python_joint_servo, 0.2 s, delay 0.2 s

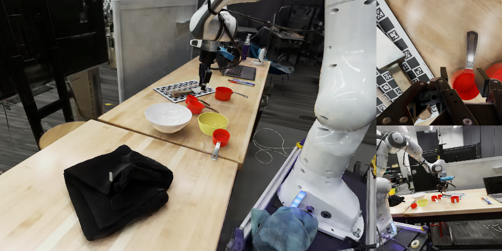R joints -7 21 -20 -114 15 133 -83, 554 -250 88, 3 5 -100, -73 68 1, 42. Camera 35 587 469, 48 -70 -53, -79 -61 8
arm.servo_j([-0.122, 0.359, -0.342, -1.988, 0.257, 2.328, -1.448])
arm.gripper.move(0.042)

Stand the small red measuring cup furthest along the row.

arm.servo_j([-0.069, 0.302, -0.380, -2.094, 0.181, 2.376, -1.307])
